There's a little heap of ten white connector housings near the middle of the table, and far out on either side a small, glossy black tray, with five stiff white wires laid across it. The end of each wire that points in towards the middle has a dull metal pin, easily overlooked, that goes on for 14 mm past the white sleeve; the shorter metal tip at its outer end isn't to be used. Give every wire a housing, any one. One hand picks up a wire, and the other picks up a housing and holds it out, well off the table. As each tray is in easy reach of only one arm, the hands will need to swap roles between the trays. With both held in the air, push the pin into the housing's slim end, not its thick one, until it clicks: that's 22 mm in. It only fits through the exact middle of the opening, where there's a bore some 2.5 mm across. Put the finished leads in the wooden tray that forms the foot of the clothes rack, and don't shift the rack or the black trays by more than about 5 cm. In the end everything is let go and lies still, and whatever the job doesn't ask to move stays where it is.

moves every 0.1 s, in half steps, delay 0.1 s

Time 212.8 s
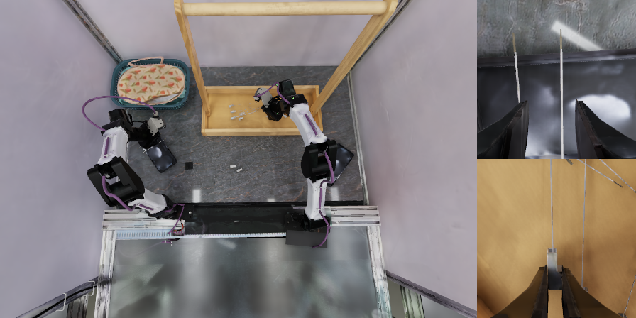C577 R540745359456587523550502587008 L409740329541587527555500416030

R501496506 L503504492
R498490506
R497490505
R497490505
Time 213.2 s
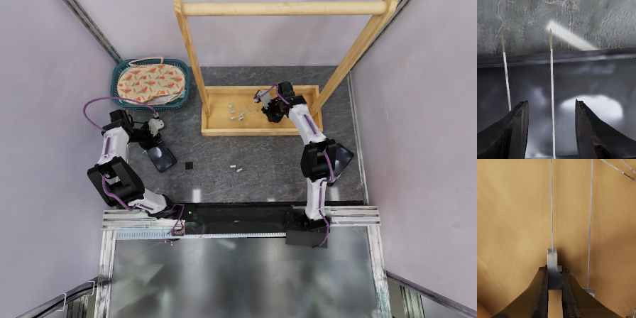C577 R541747358457588522550502587008 L409740327542587526555498416030

R498490506
R498490506
R498490506
R498492503
R499496502
hold
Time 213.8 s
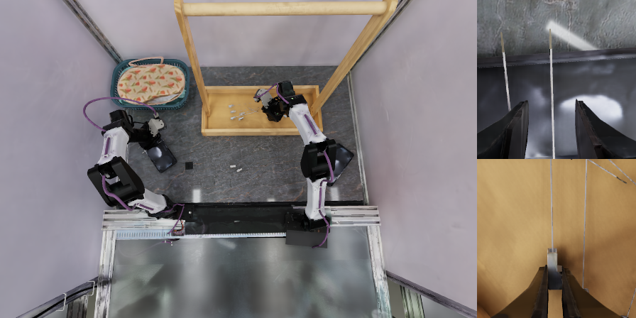C577 R540746359457587523550501587008 L409741327542587526555498416030

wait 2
R499500497
R499500497
R499500494499500502514
R499500494499500502513
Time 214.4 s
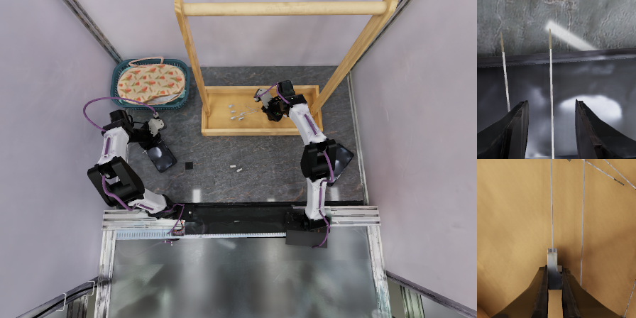C577 R540746359457587524549501587008 L409741327542587526555498417030

R499500494499500502511
R499502494
R499502494
R499502494
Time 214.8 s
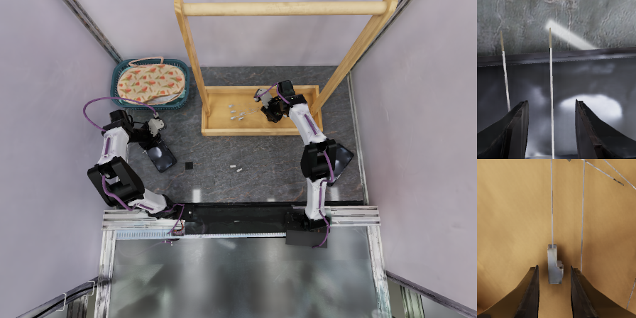C577 R540746359457587524549501587020 L409741327542587525555498417030

R498488496502500501500
R498474499504500501500
R498436503515500503508
R497398508521500504508
R489362495527498506511
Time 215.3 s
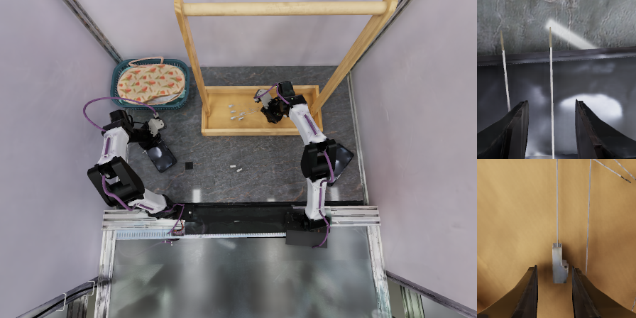C577 R540745358457587523549501587024 L409741327542587525555498417030

R477340488532496506506
R460356448523490505505
R441386414512482503500
R425430380500476500500
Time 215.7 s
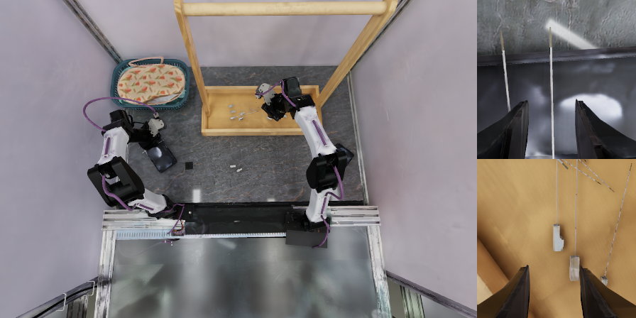C577 R538724356453582534547490588032 L409741327542587525555498417030

R419460364492472497500
R418490358489470495500
R415506363489468495500
R413528370489466495500
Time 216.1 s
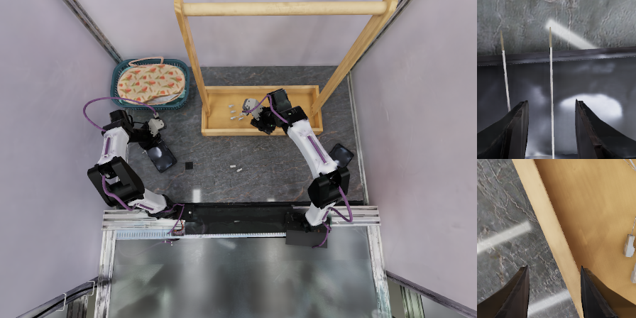C577 R524719336450583524533493594033 L409741327542587525555498417030

R411546376491466496500
R410556382493464496496
R407556390497464498500
R411550409500466500495
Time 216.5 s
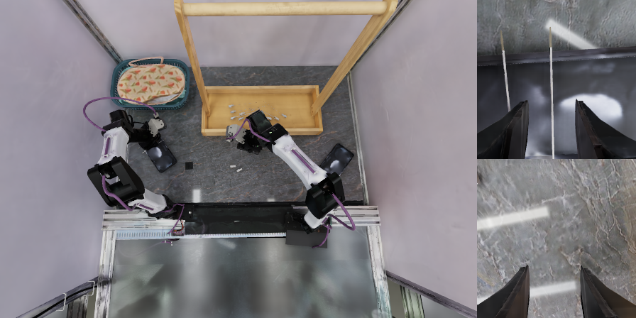C577 R513727316450587508515500599032 L409741327542587525555498417030

R418550425502470501500
R441550452503480502500
R457556470502486501500
R477554488500494500500
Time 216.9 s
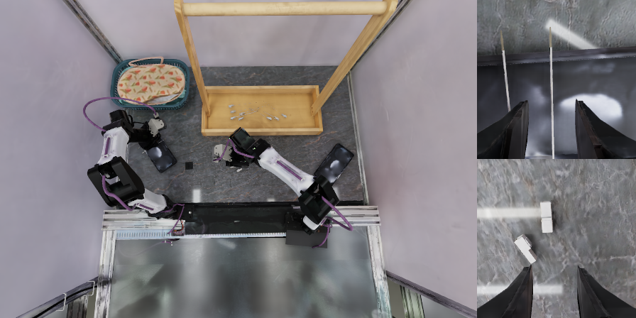C577 R500734301451587498497501600028 L409741327542587525555498417030

R487548498
R489532502
R491520503
R492514502
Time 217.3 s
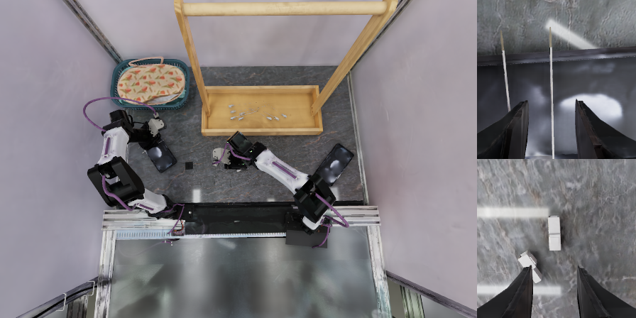C577 R498740299451587496495501600028 L409741327542587525555498417030

R494514498
R494516498
R495516497
R497514498
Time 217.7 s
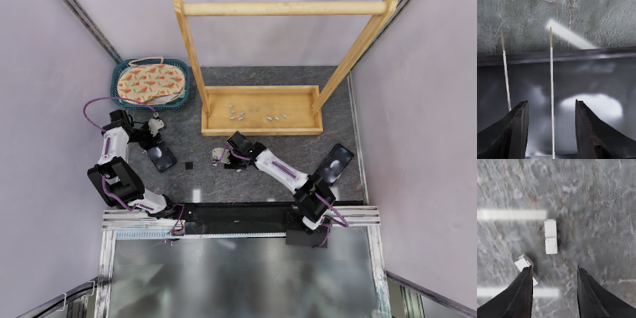C577 R498740300450587497495501600028 L409741327542587526555498417030

R499510497
R500504500
hold
hold
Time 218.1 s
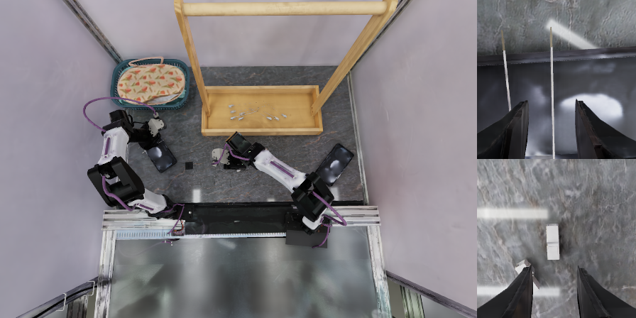C577 R497741299451587496494501600028 L409741327541587526555498417030

hold
R498504499 L502504501
R496508499500498500500 L502506501
R489514498 L503514502
R486520496500496500500 L503520502
R486518496 L503520502
R488514497502496501500 L503520502
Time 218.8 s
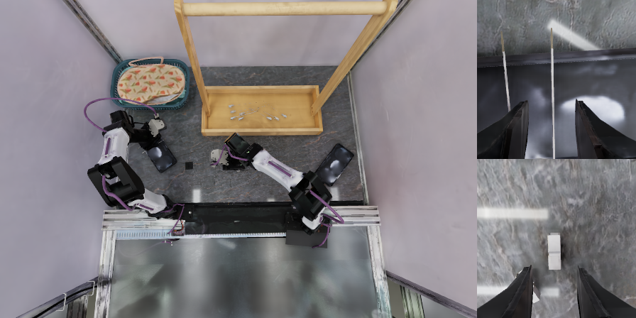C577 R496744299451587495493502600028 L409742327541587526555499417030

R493506500 L503516502
R496502502 L503514502
L503512502
L503512499
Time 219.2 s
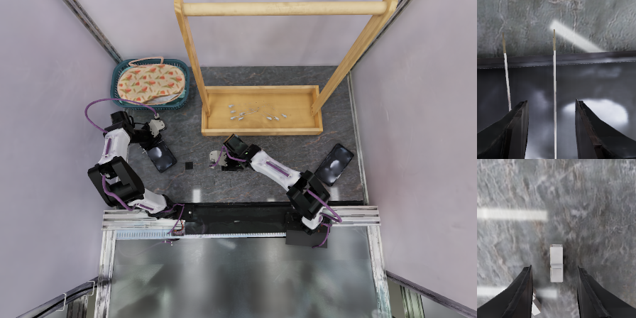C577 R495745298451587495492501600028 L409742328541587527556500417030

L504512498
L504512498
L504512498
L504512498
L504512498
L504508498
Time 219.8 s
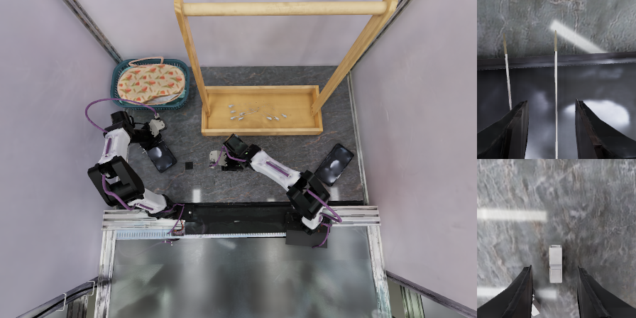C577 R494745298451587495492501600028 L409743328541587527556500417030

L503504499
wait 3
R502504501 L500502500
R502506501 L500506500
R502510501 L498510499
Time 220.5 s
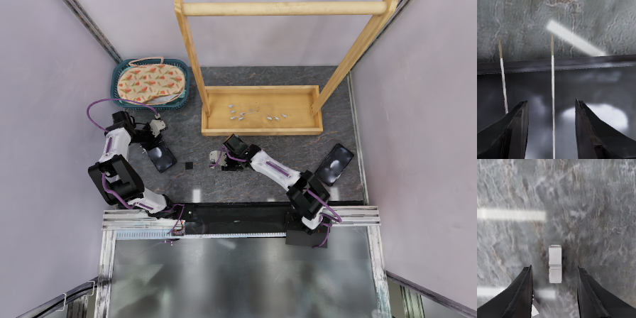C577 R495745298451587495492501600028 L409744328541587526556498417030

R500512500 L500512500
R499512502 L500514500
R499512502 L499512502
R498510503 L499512502
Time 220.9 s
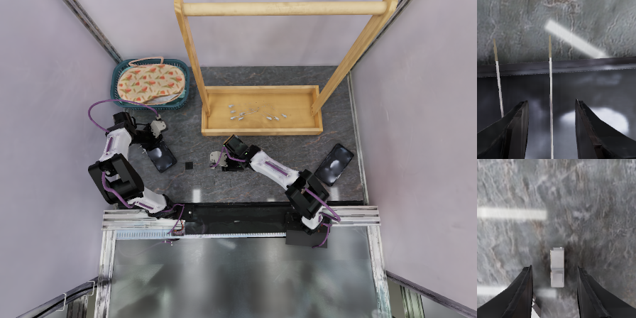C577 R495747298451587495492501600028 L410746327542587526556498417030

R499508502 L498510503
R498504503 L498506503
L498504503
hold
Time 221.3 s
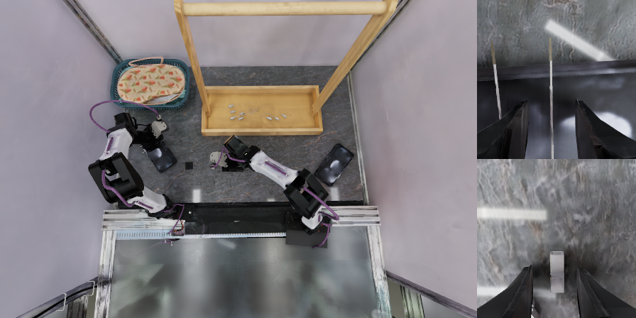C577 R495749298451587495492501600028 L409747327542587526556498417030

hold
hold
hold
R499498502500500500472 L499500497500502500470
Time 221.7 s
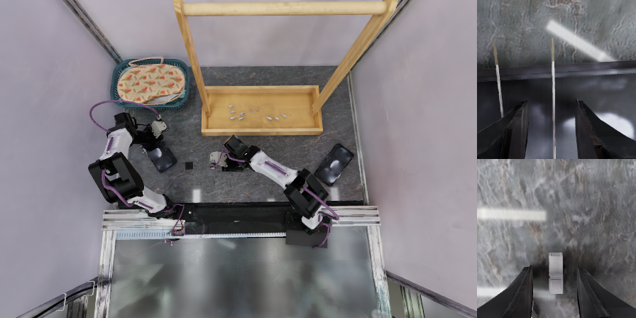C577 R495749298451587495492501600028 L409747328541587526556498417030

R500500500500500500472 L499500497500502500470
R500500500500500500483 L500500500500502500481
R500498500500500500493
R500498500500500500493
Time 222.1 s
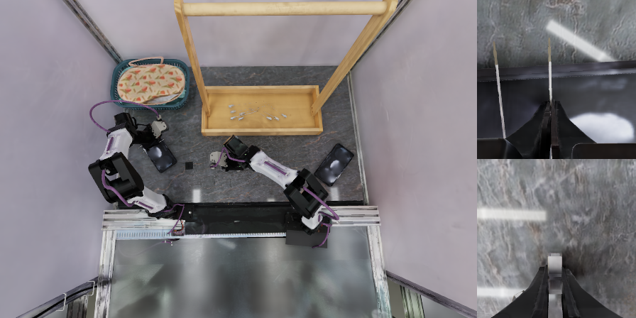C577 R495749298451587495492501600008 L409747328541587526556498417000

R500498500500500500493
R499490502502500501493 L499490502503500499500
R498480503503500502493 L498480503506500502500
R496456507511496509493 L498456506514500504500
R495430511516492515493 L501432510521500509500
R499404516530476527493 L521410501523494508500
R504382519543462537493 L540396493524488506500
R515378521560442546493 L579410466511478498500
R522386529572428551493 L606430447499470490500
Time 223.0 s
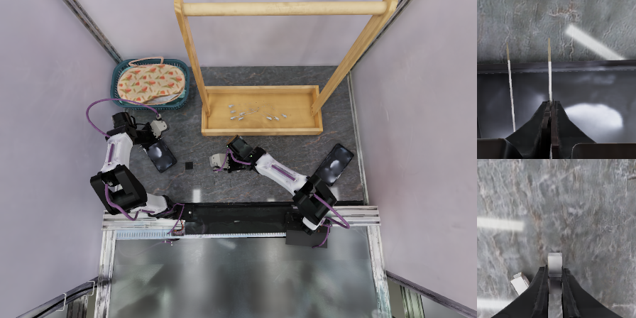C577 R495740299443582499481488597008 L413737328538586535556508418000

R525398528584420550493 L627448430486464481500
R520402527594416549493 L635458421480460475500
R508408517593424544493 L637460417477460473500
R498410511590432542493 L638462416474460474500
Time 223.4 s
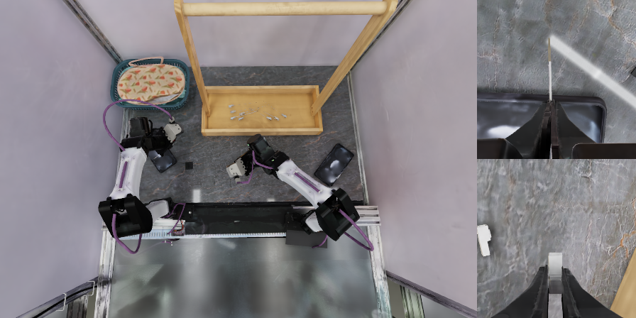C577 R502729302427569502457452577008 L433730318541585535563501423000

R484422499572450532493 L637462417474464474500
R479436491555464526493 L636464419472466473500
R479450489536478518492 L634464418470468473500
R482460491522486514493 L635464421467468474500
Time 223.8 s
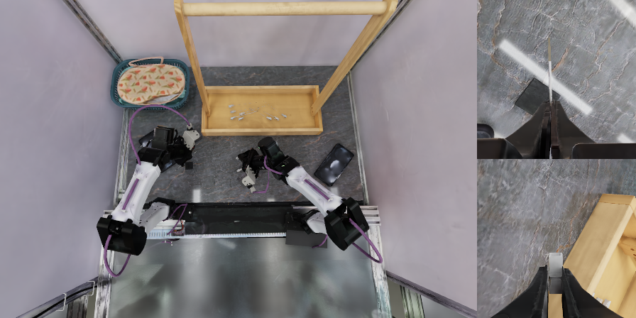C577 R503723302419559503450428549008 L454726306547584529568487427000

R485468490512492510493 L632464429469468475500
R488472492509494508493 L629462441470468476500
R493476493507496507492 L615460470481470478500
R495476492506496506492 L606458495489470481500
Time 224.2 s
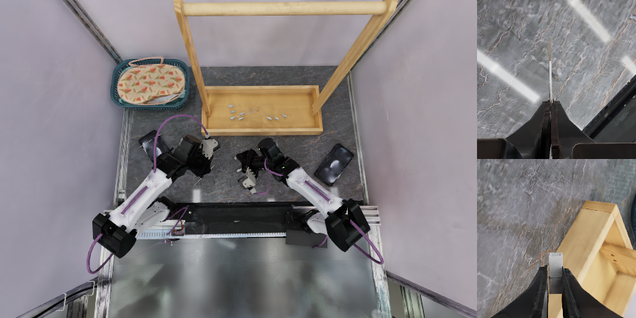C577 R501721301417556504451423541008 L476724289552584514570467436000

R495478492506498506493 L587460523498474482500
R495478492503498507493 L575458539505478484500
R497480493503498507493 L555460543510482485500
R497486498 L546460539511488486500
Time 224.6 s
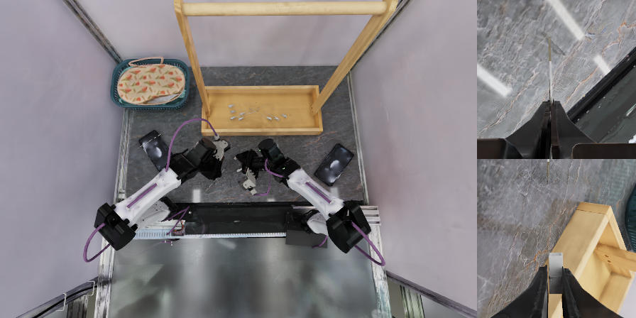C577 R501719301416554504451422539008 L486724286553584511574461445000

R498496499 L536460533513490487500
L530462531513494487500
L526462529513494487500
L525464528513494487500
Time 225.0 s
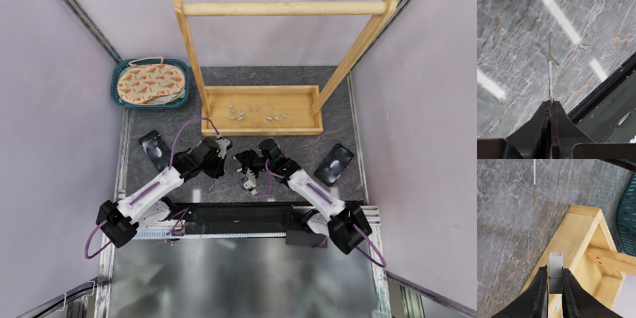C577 R500717300415553504452421538008 L488723288553584512575461447000

L525464528513494487500
L525464528513496487500
L521466526512496489500
L515476517510498492500
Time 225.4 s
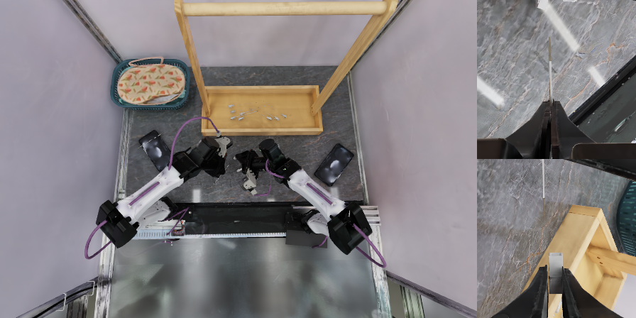C577 R500718300415553504453421538008 L490721290555582515575460447000

L506488509505498496500
hold
hold
hold
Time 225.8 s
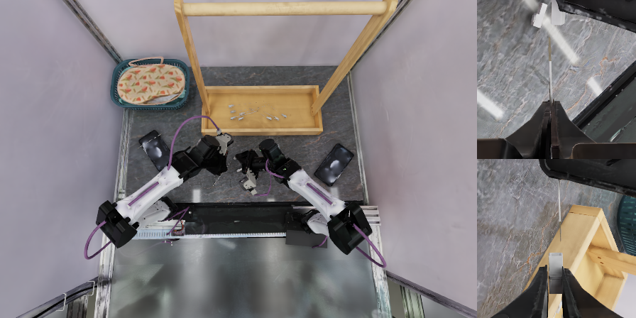C577 R500718300415553504453421539008 L492719292557580518574460447000

hold
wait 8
R499498502502500501492 L501502496
R497494505503500502492 L502500494500502500500
R498496503 L503500495
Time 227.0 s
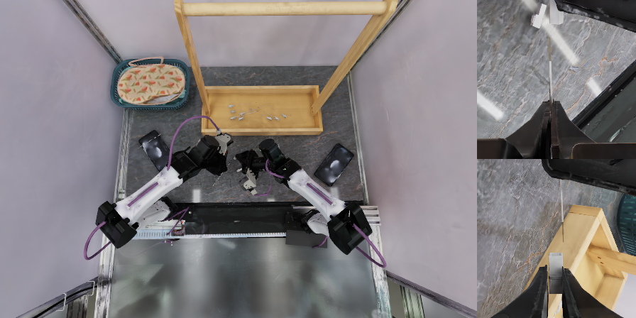C577 R500718300415553504453421539008 L492719292557580519574460447000

L501500496
L501502498
hold
hold
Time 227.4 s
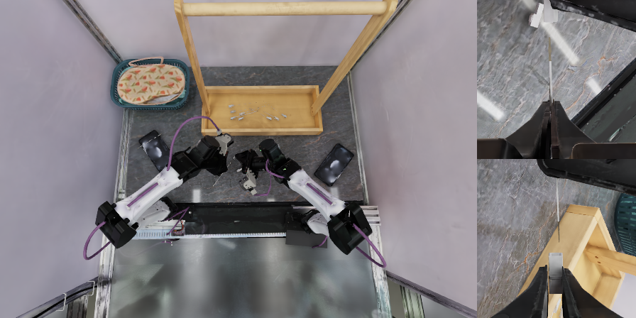C577 R500717301415552504453420538008 L492718291557580519574460446000

hold
R492500490500496500493
R483500479500494500492
R484500480500494500492
R488500485
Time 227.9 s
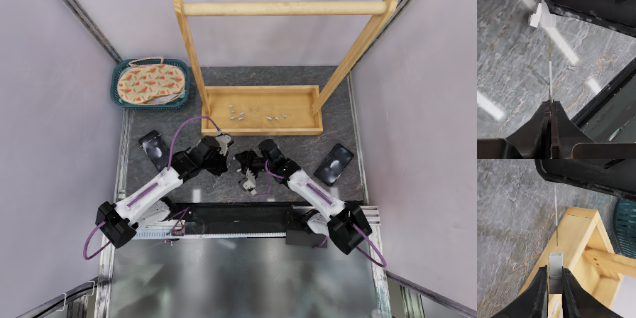C577 R499717299415552503453420537008 L492718291557580518574460446000

R496500495
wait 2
L503502502
L506502509
L512502515
L517502521
R496500488497496501492 L527492536505500496500
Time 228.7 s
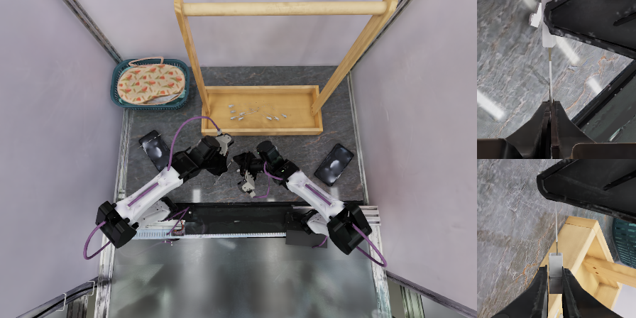C577 R498717298414552502452420536008 L492719291557580518574460446000

R491498477493490503492 L535480549513498492500
R482496455488480507492 L544462569524496482500
R476494434482472510492 L553446584532494476500
R467490412477464514492 L563424605545490467500
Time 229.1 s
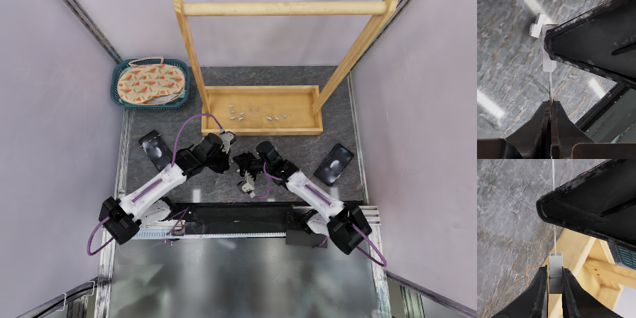C577 R498718298415552502452420536008 L494719293556581518574460446000

R462488390470454516492 L575402623555490459500
R463488392473456516492 L572402616554490461500
R464488393473456516492 L571402615554490461500
R463488395473456516492 L571402615554490461500
R463488395473456516492 L571402615554490461500
R473490428481470511492 L554430583537494472500
R485494461488482507492 L536460552524498482500
R491496480495490504492 L522474529512500489500
R499496497500498500492 L507488507503502495500
R501496503500500500492 L503492502502502497500
R503496507503502499492 L498496496500502500500
R503496507 L497496498
R503496507 L498496499
R503496507 L498496499
R503496507 L497496501
R503496507 L498496499
R503496507 L498496499
R501496506 L497496501
R501496506 L497496501
R501496503 L498496499
R501496503 L498496499
R501496503 L498496499
R501496503 L498496499
R501496503 L498496499
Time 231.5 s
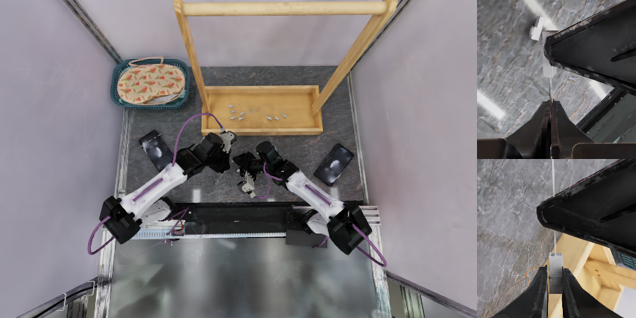C577 R498718297415552501452420536008 L494719294557580518574460446000

L499496497
hold
hold
hold
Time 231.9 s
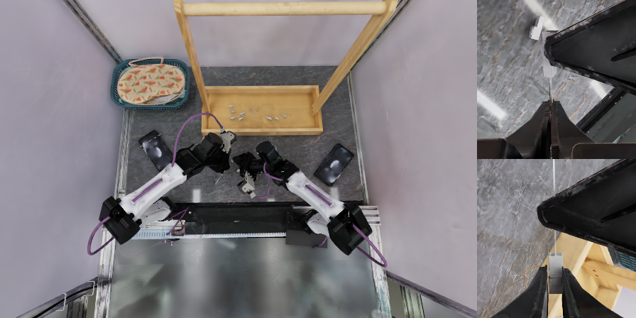C577 R498717297415552501452420536008 L494719294557580518574460446000

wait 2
L501500498498500499517
L501500498498500499517
L501500498498500499515
L502502504
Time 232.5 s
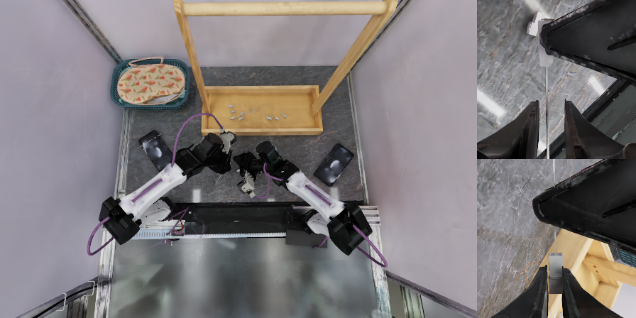C577 R498718298415553503452420536008 L494719293557581517574460446017

R498498496 L503502507
R498498496 L503502507
R498500496 L503502507
R498500496 L497492505
R498500496 L492484505
R498500496 L466462504
L441444502
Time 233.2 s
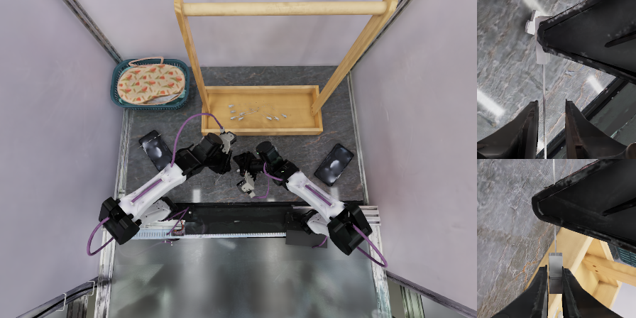C577 R498717298415553503452420536008 L494718293557580517573459446017

R507502507496504499492 L401444509505502503500
R517504518492510497492 L374456511506504509500
R542508546485524493492 L353498524507508519500
R562512566476538489492 L346528531508510524500
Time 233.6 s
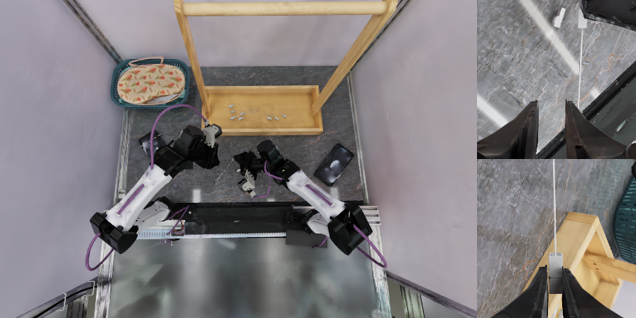C577 R499717300415552504453420538008 L480708298557578525575462447017

R587520594467552485492 L346554543508516529505
R604530608460564481492 L347566551509520530505
R617540617454570479492 L351576556508526529506
R623546616450572477492 L355582558506530528500
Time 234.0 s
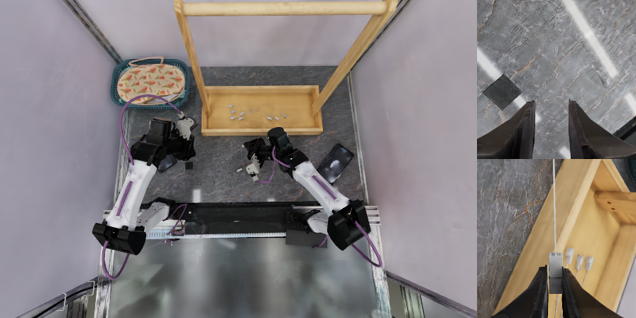C577 R511715315419556517462427557008 L455712309547582532581475446022

R625546612449572479492 L356580559506536523500
R624548609448572481492 L359574563509540520500
R625548605447570482492 L362564573511546517500
R626548603448570485492 L362560580515550514500
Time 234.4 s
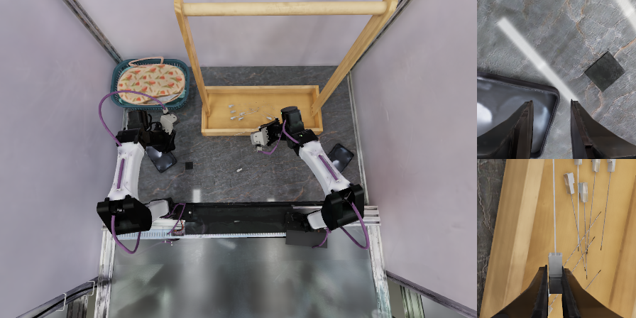C577 R526717334430564530479441578008 L433722317539587530579485441024

R627548602448568485492 L374562576515552510506
R626548596448566485492 L386566565515550507506
R619554585449562486492 L420566543511544505505
R611562572451558487492 L447564530509536501500
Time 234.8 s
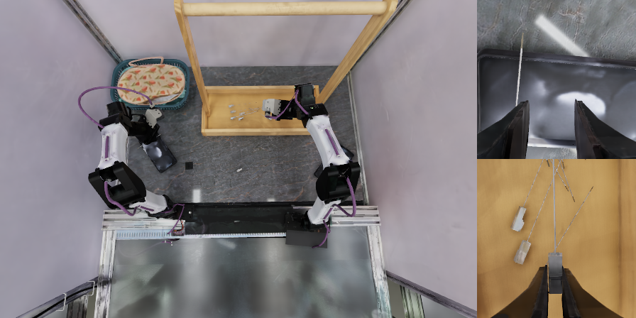C577 R546719359445574538509460591008 L409732331538588528566496425030

R589586543454546489492 L480550513506526499500
R570602524461536491492 L497540505503516495500
R543616497469524492492 L506526499502510494500
R524616489478514493492 L509522494497506493500
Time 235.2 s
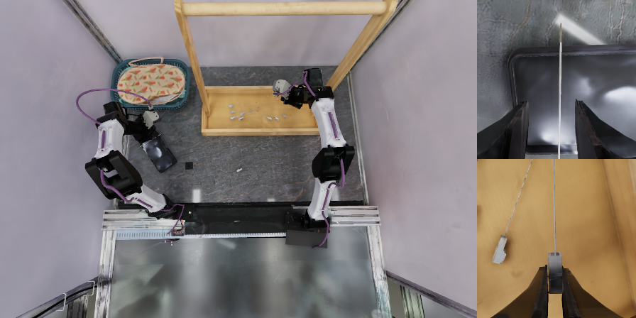C577 R559726370454580537528473592008 L403738335538588528557501418030

R510596488488508492492 L510522488494502491500
R508584495494504494492 L511524483492500490500
R507568500497504493492 L511524483490500489500
R506556502497504493492 L512524482490500489500
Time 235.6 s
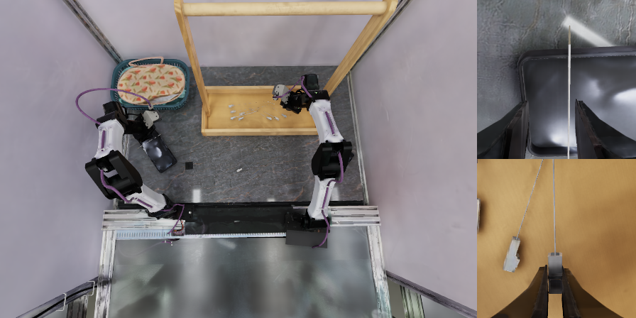C577 R561739369456584532532481593008 L403738336538588529556504417030

R507544500497504493492 L512522482489500491500
R507538497497504493492 L511516483492500495500
R507540493495502492492 L511508483493500496500
R508540491494502494492 L507506485495500497500
